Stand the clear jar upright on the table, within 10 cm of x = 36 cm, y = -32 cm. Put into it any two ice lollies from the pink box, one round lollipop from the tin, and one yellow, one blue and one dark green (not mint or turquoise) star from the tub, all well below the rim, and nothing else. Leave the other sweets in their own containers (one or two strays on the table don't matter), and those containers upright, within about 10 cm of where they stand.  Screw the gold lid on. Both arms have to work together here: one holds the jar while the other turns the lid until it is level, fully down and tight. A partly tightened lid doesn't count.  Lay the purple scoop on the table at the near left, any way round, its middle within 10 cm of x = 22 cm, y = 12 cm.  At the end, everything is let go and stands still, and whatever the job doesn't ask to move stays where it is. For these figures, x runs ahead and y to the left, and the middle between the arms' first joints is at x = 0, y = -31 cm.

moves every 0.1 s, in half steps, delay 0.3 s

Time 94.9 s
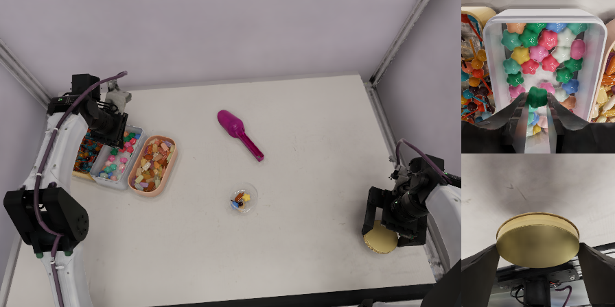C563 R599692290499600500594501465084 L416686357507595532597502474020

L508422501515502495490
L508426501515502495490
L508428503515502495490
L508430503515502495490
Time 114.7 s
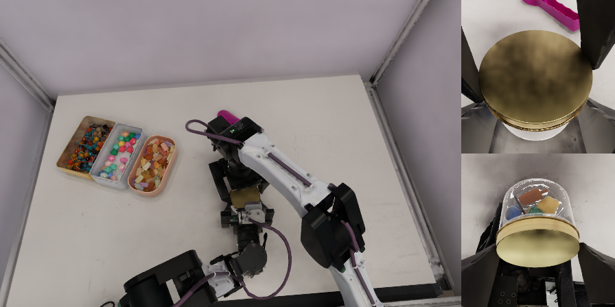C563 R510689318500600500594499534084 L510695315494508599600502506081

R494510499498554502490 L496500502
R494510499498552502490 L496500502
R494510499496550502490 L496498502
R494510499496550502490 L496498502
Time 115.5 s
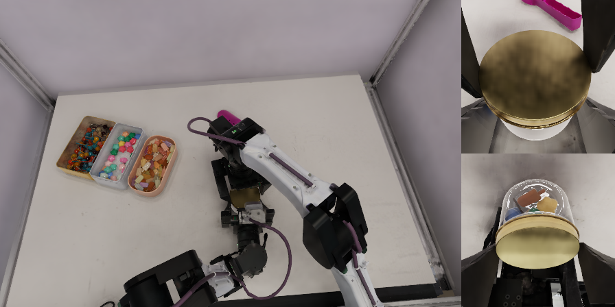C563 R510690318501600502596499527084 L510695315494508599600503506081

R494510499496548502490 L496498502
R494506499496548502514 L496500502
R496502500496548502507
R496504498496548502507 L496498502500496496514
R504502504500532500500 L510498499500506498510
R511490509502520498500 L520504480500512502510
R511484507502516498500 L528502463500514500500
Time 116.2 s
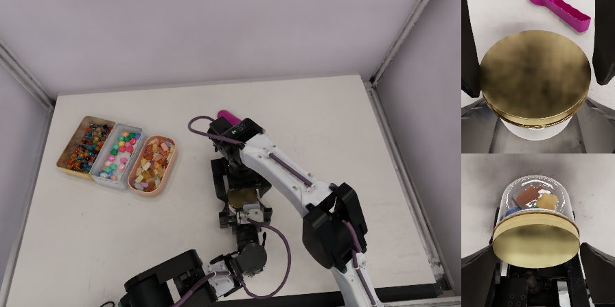C563 R509691317499600499599501517089 L508695315488508599599501512081

R512474505502512498500 L528500441500514500500
R510464503502510500500 L528500422498516500500
R508454505 L525490410497518506500
R501442506 L524476406495518508500
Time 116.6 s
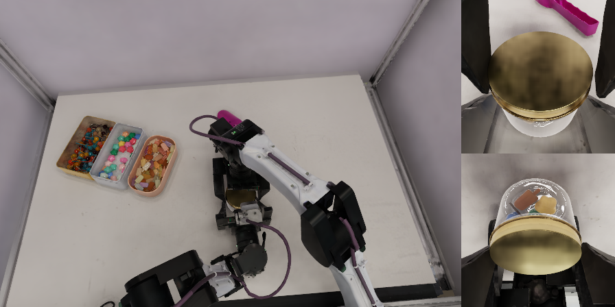C563 R509692317500600499600500508090 L507694314485507599599500516090

R499416514508500505500 L525430432497518506500
R496398518510498505500 L522394460497518506500
R502416557529486511500 L518376480497518508500
R509444589549472515500 L513380487494518516500
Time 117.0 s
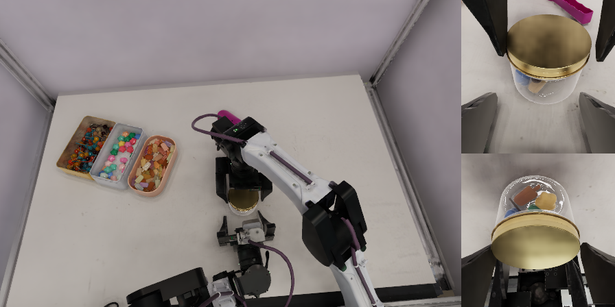C563 R510690316502600497600499505090 L508692303484507599599498516090

R517474622566460521500 L501390490490518521500
R508468656585452531500 L493398491487520525500
R493446686602446541493 L450412497480518522500
R484440709614444542493 L409426501472518517500
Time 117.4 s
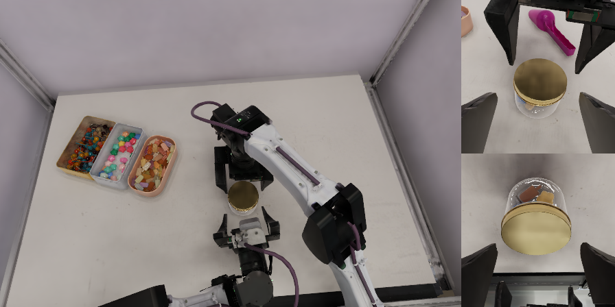C563 R511684322500600504600500509090 L509670300483505598598490517090

R478442715614444542488 L377450503464518516500
R476446713615442538493 L363478500456520518500
R471462686603446535488 L360506492450522521500
R461468663595450534493 L365524488443524522500
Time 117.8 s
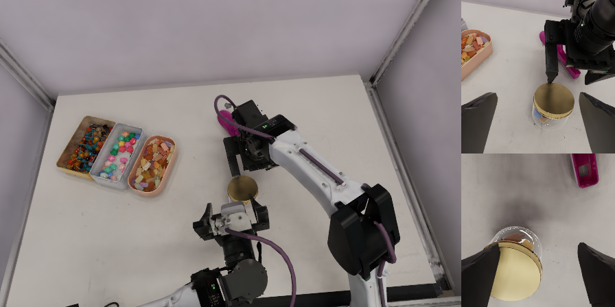C563 R515687340482593533595508530083 L497648301480508598597488521090

R451470622576462528485 L367526484442526520500
R453478586558472520489 L371516483440526514500
R454464556543480514492 L375502481441526508500
R459444544537484514500 L379494479441528502500
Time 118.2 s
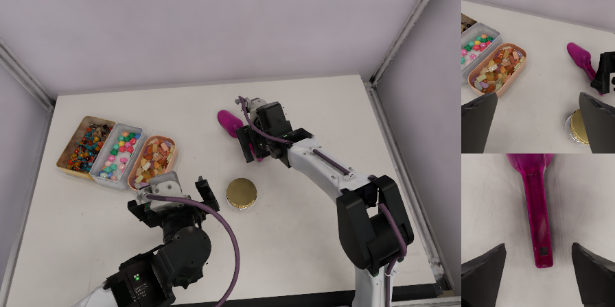C563 R518694362463573558587505550068 L467635305476521595596491527090

R464432540533486513500 L384496478441530502500
R466434535529488511500 L390502477440532500500
R471442529525488509500 L398502477438534498500
R473444525523488508500 L404500480438536494500
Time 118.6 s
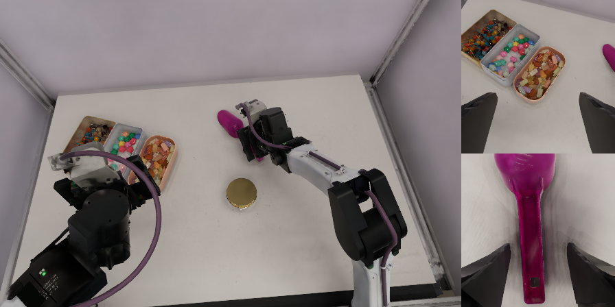C563 R516697365459567562585503553061 L439625308470535589594493534090

R473448523521490508500 L411502487439538490500
R478452520517492508500 L419506488441540486500
R484458514514496505500 L443512488446542482500
R489466509510498505500 L465514488454542479500
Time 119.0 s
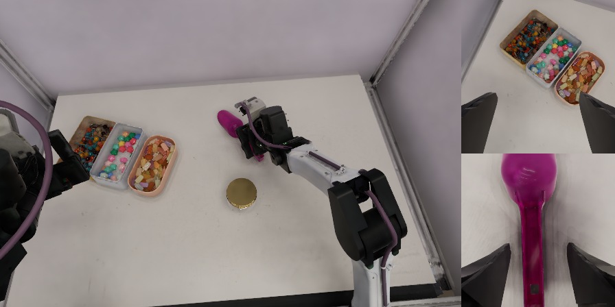C563 R514696367456564563583502556061 L414616308465547581591498541090

R491472507506500503500 L505524486462542478500
R495474506 L531532487470538479500
R498478504 L548534487476534479500
R500480504 L547528491482530480500
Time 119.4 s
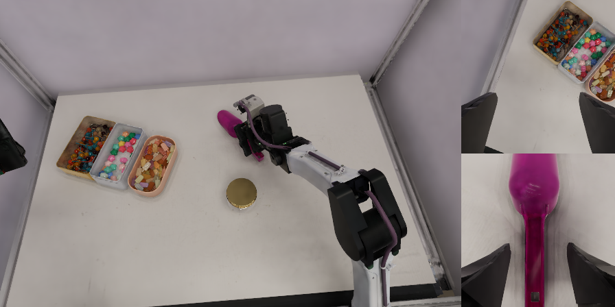C563 R512693368453560565582501558061 L392610309465561571591505541090

R502484504 L541524494488526481500
R502494502 L540524498490524481500
L546526499490524481500
R504510496 L548524501492524483500
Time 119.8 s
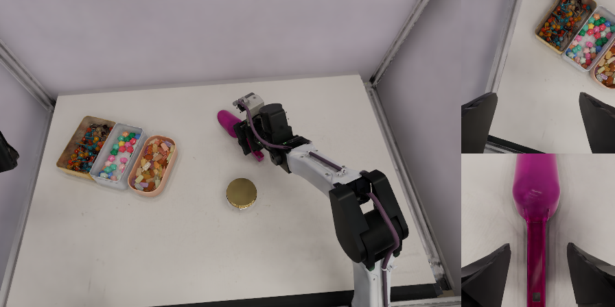C563 R512690369453558566581500558061 L391611307469567568593506536090

R504510496 L548522503492522483500
R504510496 L546522503492522483500
R504508498 L544520505494520483500
R502506498 L538516506495518485500
